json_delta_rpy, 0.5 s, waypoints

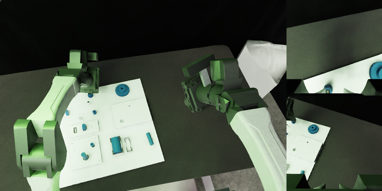R 327 -223 199, 64 27 -72, 37 -93 -2, 28. L 529 116 49, 52 -15 -84, -25 -97 1, 37. Camera 14 -4 827, 50 -9 -86, -19 -98 0

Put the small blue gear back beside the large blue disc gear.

{"right": {"position": {"x": -0.5, "y": -0.4, "z": -0.1}, "rotation": {"roll": -0.2, "pitch": -0.1, "yaw": -0.3}}, "left": {"position": {"x": 2.3, "y": 11.8, "z": 0.0}, "rotation": {"roll": 0.3, "pitch": 0.8, "yaw": 1.6}, "grip": 0.49}}
